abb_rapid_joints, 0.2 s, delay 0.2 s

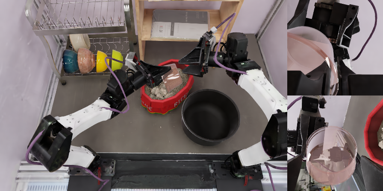R joints 12 86 69 -7 -60 53, 331 -71 289, 26 95 -19, 20 -25 -95, 85. L joints -36 77 43 41 18 -97, 296 -11 314, 59 -80 10, 2 14 99, 6. Camera -160 36 950, 48 5 -88, 3 -100 -4
T_ROB_R: MoveAbsJ [11.7,86.4,69.0,-6.7,-60.4,52.8], vmax, fine, tool0;
T_ROB_R: g_MoveTo 84.8;
T_ROB_L: MoveAbsJ [-36.1,77.2,43.0,40.8,17.5,-97.3], vmax, fine, tool0;
T_ROB_L: g_MoveTo 6.0;

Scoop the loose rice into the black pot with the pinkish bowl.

T_ROB_R: MoveAbsJ [2.6,88.6,79.7,-30.9,-57.8,31.4], vmax, fine, tool0;
T_ROB_L: MoveAbsJ [-37.1,85.6,57.0,21.7,9.2,-87.7], vmax, fine, tool0;
T_ROB_L: g_MoveTo 0.0;
